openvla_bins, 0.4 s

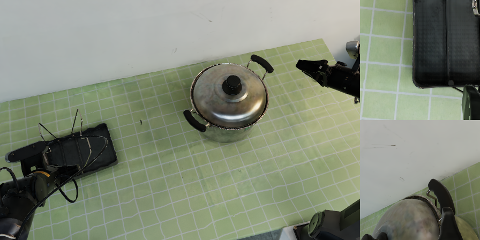R 342 -146 790, -67 -43 60, 62 13 78, 41. L -314 138 736, -13 3 99, 93 -35 13, 3. Camera 831, 0 -45 -89

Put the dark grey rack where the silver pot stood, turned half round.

128 128 128 128 128 128 106 128 133 137 128 128 128 0
